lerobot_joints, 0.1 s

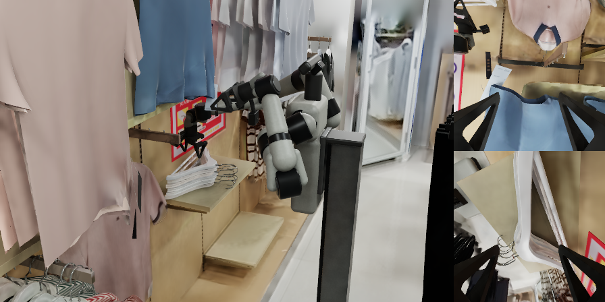R joints -60 23 -60 -82 -27 68 -84, 535 -133 184, 3 -14 -99, 94 -33 8, 89. L joints 27 70 125 -142 31 -60 -88, 246 222 521, 90 -2 -43, -1 100 -8, 89. Camera -392 1670 929, 37 -87 -34, -92 -39 0
{"right_j1.pos": -60.3, "right_j2.pos": 23.1, "right_j3.pos": -60.2, "right_j4.pos": -82.5, "right_j5.pos": -26.6, "right_j6.pos": 68.0, "right_j7.pos": -83.8, "right_grip.pos": 99, "left_j1.pos": 27.1, "left_j2.pos": 69.6, "left_j3.pos": 125.5, "left_j4.pos": -142.3, "left_j5.pos": 31.0, "left_j6.pos": -59.7, "left_j7.pos": -88.5, "left_grip.pos": 99}

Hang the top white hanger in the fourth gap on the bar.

{"right_j1.pos": -59.4, "right_j2.pos": 21.1, "right_j3.pos": -60.6, "right_j4.pos": -79.4, "right_j5.pos": -27.3, "right_j6.pos": 68.0, "right_j7.pos": -83.8, "right_grip.pos": 99, "left_j1.pos": 27.1, "left_j2.pos": 69.6, "left_j3.pos": 125.5, "left_j4.pos": -142.3, "left_j5.pos": 31.0, "left_j6.pos": -59.7, "left_j7.pos": -88.5, "left_grip.pos": 99}
